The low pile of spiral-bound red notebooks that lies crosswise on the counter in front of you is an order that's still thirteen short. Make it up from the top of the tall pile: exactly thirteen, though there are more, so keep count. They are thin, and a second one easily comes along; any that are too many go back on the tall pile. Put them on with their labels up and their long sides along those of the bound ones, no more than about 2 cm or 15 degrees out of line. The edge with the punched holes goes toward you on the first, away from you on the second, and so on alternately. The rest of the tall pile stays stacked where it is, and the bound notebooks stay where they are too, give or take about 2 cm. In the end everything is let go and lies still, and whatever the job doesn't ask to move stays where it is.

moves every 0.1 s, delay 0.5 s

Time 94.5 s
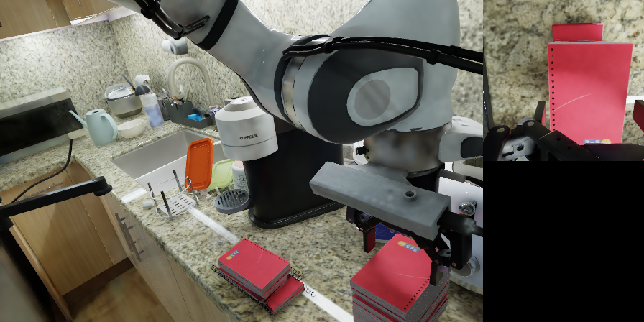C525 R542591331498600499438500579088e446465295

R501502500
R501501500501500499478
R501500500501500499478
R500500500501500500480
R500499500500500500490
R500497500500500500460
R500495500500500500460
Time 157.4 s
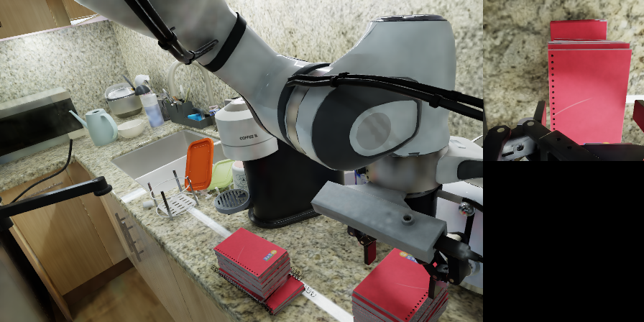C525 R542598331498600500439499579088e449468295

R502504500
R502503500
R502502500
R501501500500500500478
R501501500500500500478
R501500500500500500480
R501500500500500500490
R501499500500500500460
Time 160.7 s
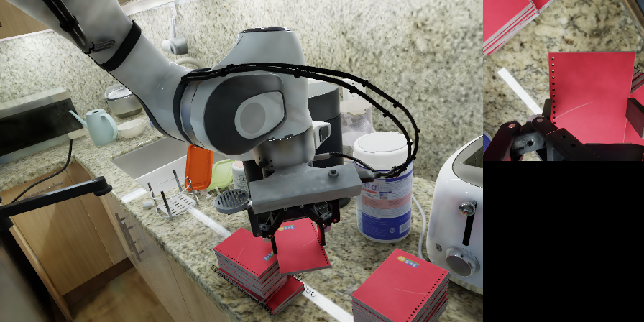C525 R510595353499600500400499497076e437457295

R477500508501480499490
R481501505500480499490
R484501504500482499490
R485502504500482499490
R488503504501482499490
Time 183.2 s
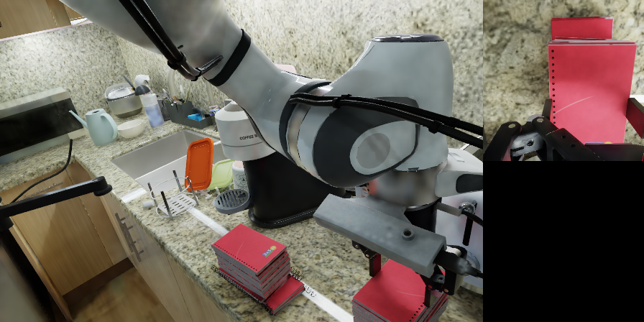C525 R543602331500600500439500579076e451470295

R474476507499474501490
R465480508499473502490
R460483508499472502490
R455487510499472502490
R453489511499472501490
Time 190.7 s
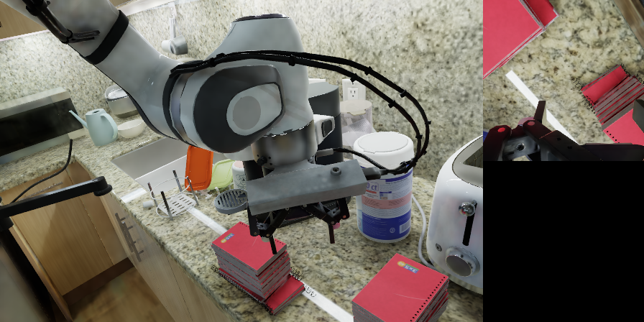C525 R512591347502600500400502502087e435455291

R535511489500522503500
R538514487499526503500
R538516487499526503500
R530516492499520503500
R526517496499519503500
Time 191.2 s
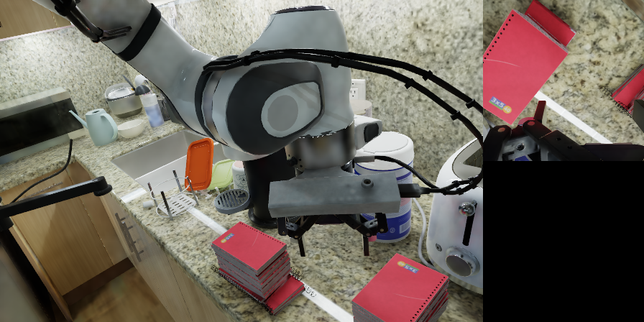C525 R522591341502600500403502523087e439457291

R522517498500518503500
R521516499500517503500
R517514500499514503500
R515513500499514502500
R514513501499514502500
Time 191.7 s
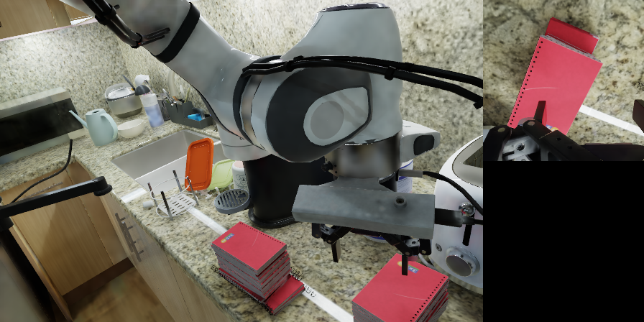C525 R533593335502600500412501548087e444461291

R513513501499514502500
R513513501499514502500
R511512503499511502500
R509512504499512502500
R508512504499513502500
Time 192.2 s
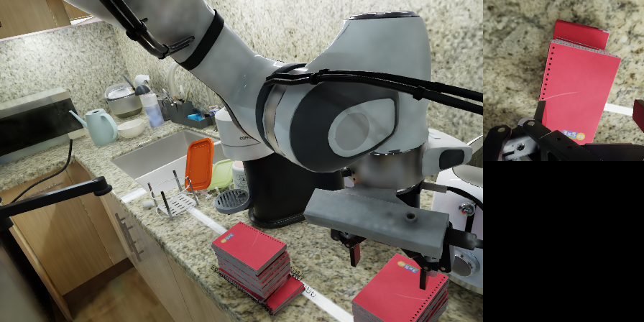C525 R538595332501600501422501563087e447464292

R507511505499510502500
R506510506499507502500
R506509506498504502500
R505509506498503502500
R505508506498503502500
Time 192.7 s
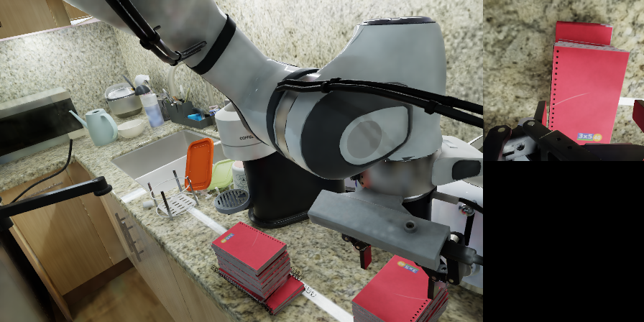C525 R541597330501600501432500573087e448466292

R504508506498502502500
R505507506
R504505505
R503503502
R502500500
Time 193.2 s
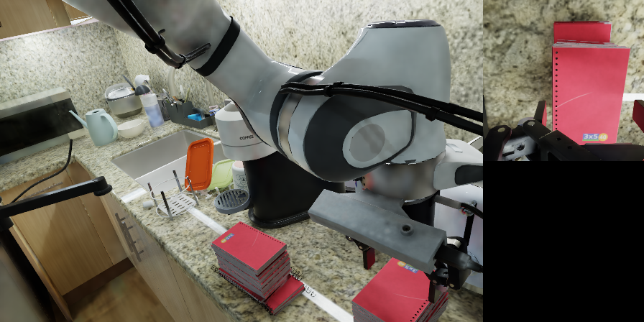C525 R541598330501600501437500578087e449467293

R501498498
R500498498
R499498499
R498499499
R498499499
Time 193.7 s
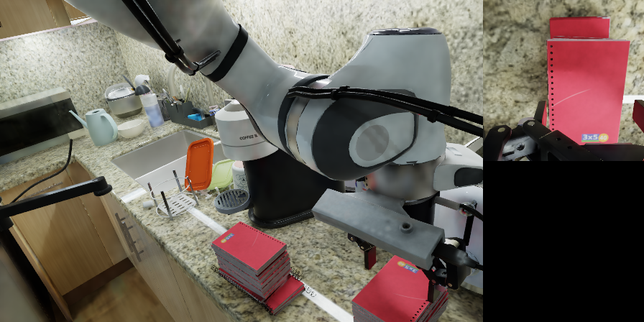C525 R542600332500600500438500579087e450469295

R498499499
R498499499
R498499499
R498499499
R497502499
R496506498
R496508498
R497509499
R499509500
R500508500
R501507501
R501506501
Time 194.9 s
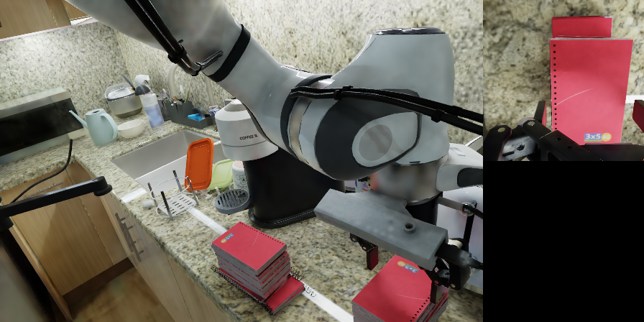C525 R543601331499600499438500579087e451470295

R501505501
R502505501
R502505501
R502505501
R502504501
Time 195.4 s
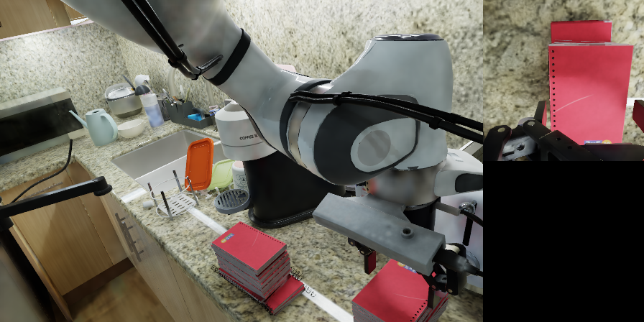C525 R542602331499600499438500579087e451470295

R501502501
R501501501501500499479
R500500501501500500478
R500499500501500500481
R500499500500500500490
R499497500500499500460
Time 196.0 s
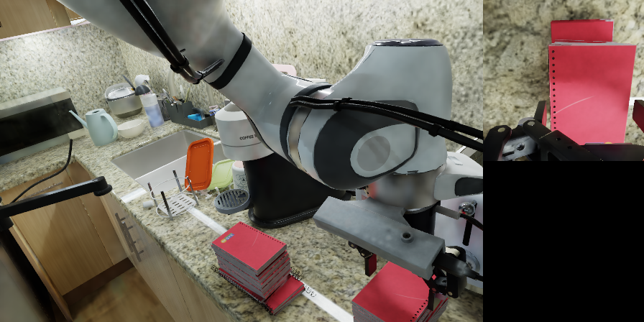C525 R542603331499600499438500579087e451471296

R499494500500499500460
R498487500500505500460
R498481501500510500490
R492474504500518500490
R485470507499524501490
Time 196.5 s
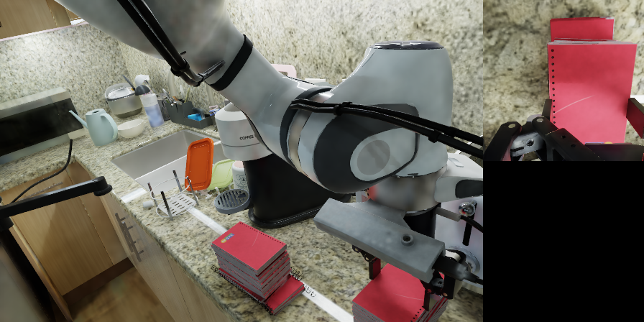C525 R542603331500600500439500579076e451471295

R473470511498528501490
R463471514497529502490
R454477517497530502490
R449482518497530502490
R459487511498523502490
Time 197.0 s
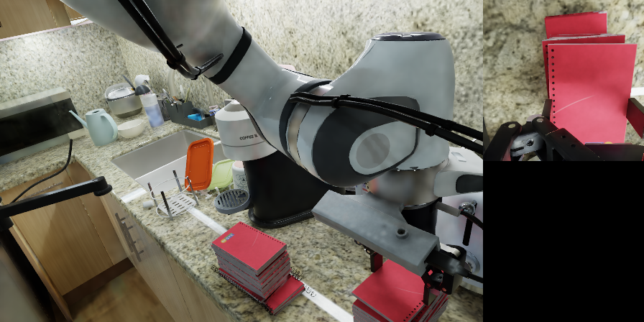C525 R543601332500600502444499583076e451470295

R460490511498522501490
R461491511498522501490
R465492510498520500490
R462492514499521500490
R460492517499523499490
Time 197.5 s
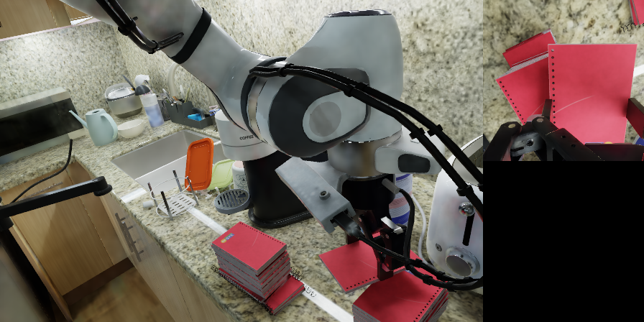C525 R532594341500600502477499597076e443463298

R463492515499521499490
R460492516499522499490
R459492517499523499490
R464492514499521499490
R462492515499522499490
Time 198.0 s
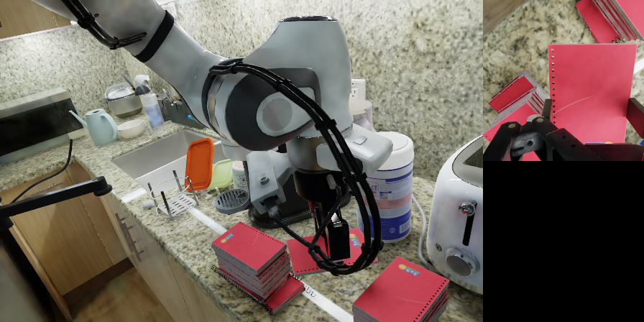C525 R520594347499600501501499600076e436459300

R461492516499524500490
R468492511499521500490
R470494511499521499490
R473496510499521499490
R476498508499521499490
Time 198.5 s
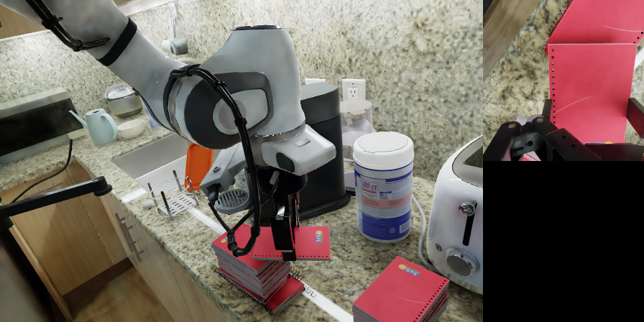C525 R506594356499600501525500597076e430457303

R478499507500520499490
R482500506500519499490
R485499504500518500490
R488499502499516500490
R492497501499512500490
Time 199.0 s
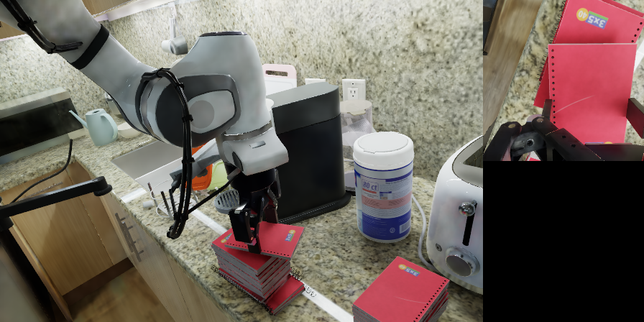C525 R496594361499600500546500589076e425455305

R494499501499511499490
R494501501499512499490
R495503501499512499490
R496504500499509499490
R498504500499506499490
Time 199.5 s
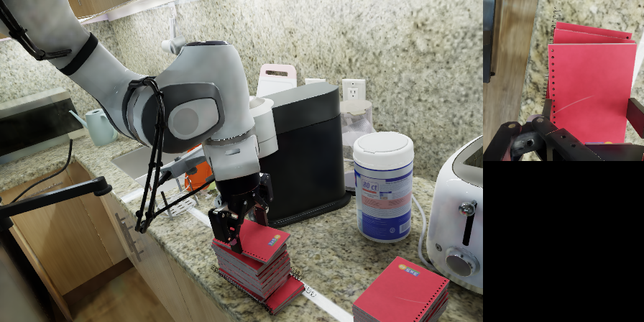C525 R490596365499600501563500578076e422455307

R500503500499504499490
R500502500499503499490
R500501500499503499490
R500500500499503500490
hold
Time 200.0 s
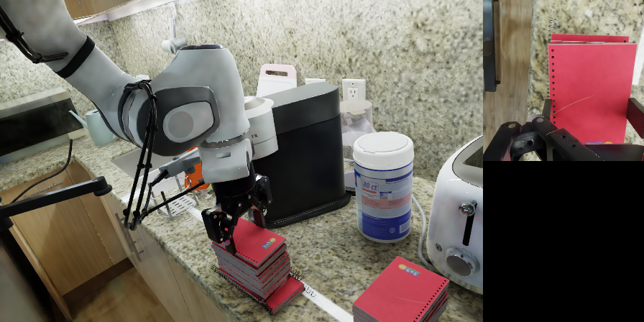C525 R488597365499600501571500570076e421455307

hold
hold
hold
hold
hold
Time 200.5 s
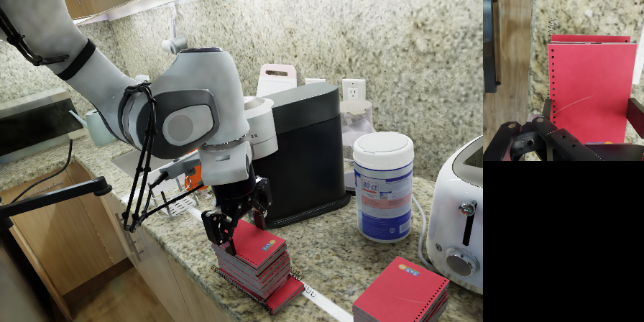C525 R487598365499600501572500569076e421455308

hold
hold
R500497500500500500514
R500494500500500500512
R500484500500500500512
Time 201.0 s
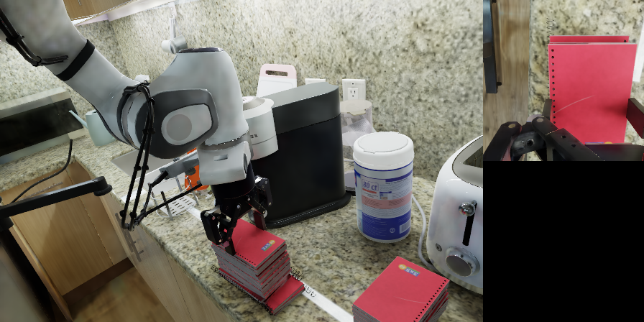C525 R487598365500600500574500568076e421455308

R500474500500499500507
R499460500
R498449500
R498445498
R498445497
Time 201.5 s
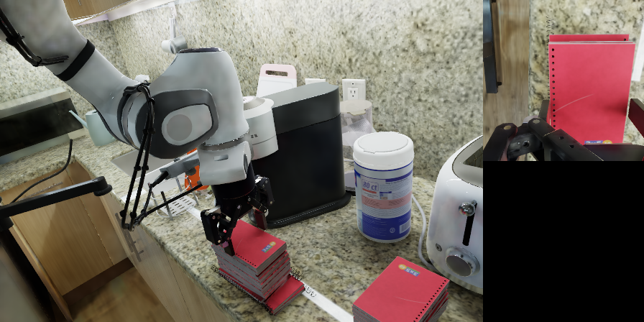C525 R488598365500600500574500567085e420455308

R497455495
R498466495
R498479495
R498488495
R499494495
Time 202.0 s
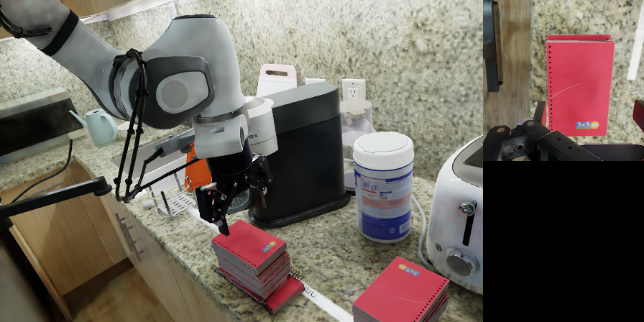C525 R488588367500600501574500567088e418451304

R499495495
R499495495
R499495495
R499495496
R499496498
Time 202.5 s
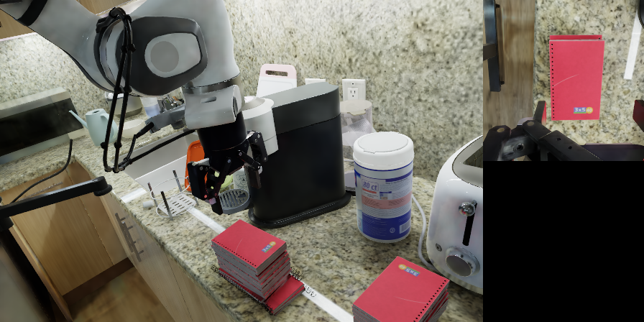C525 R488576367499600502574499567088e415447297

R499497498
R499499499
hold
R499501499
R499502499
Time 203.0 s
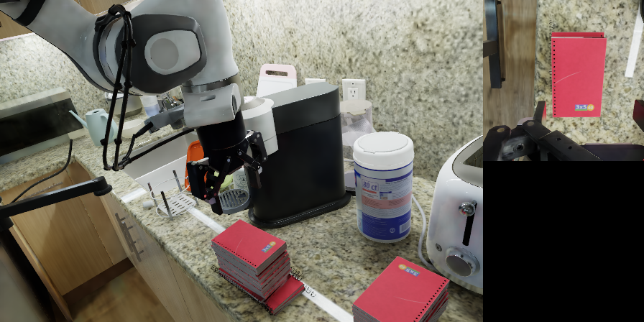C525 R488576366500600500573500568088e414447297

hold
hold
hold
hold
hold
hold
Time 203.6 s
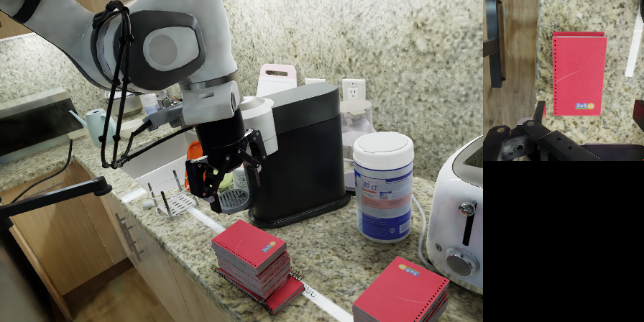C525 R488575365500600500573500568088e414447296

hold
hold
hold
hold
hold
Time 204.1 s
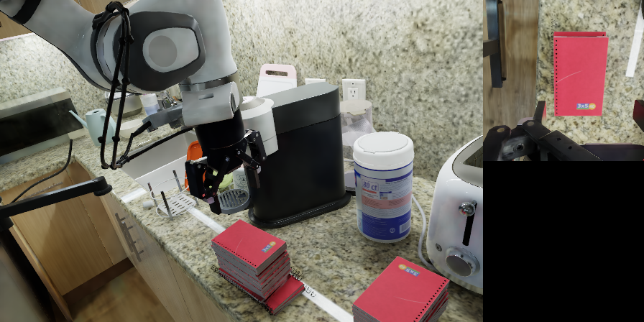C525 R488575365500600500573500568088e414447296

hold
hold
hold
hold
hold
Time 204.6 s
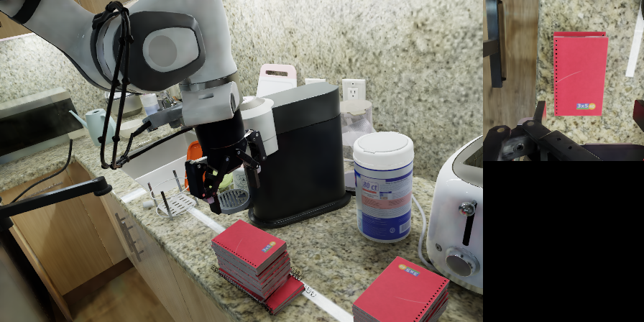C525 R488575365500600500573500568088e414447296

done
